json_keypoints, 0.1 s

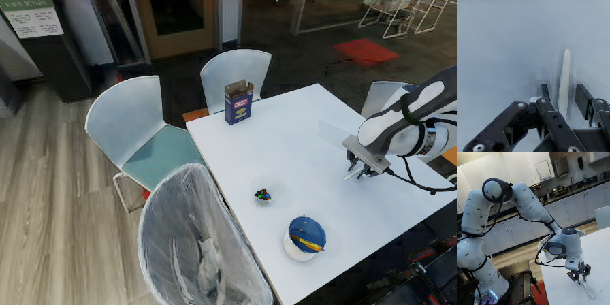R 508 -63 20, -1 0 -100, 100 10 -1, 35. Camera 294 569 662, 58 -30 -76, -44 -90 2
{"arm": {"points": [508.9, -63.3, 139.6, 480.6, -66.0, 19.8, 535.6, -60.6, 19.4]}}

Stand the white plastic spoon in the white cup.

{"arm": {"points": [512.1, -64.9, 138.4, 484.0, -67.5, 18.5, 539.0, -62.1, 18.3]}}
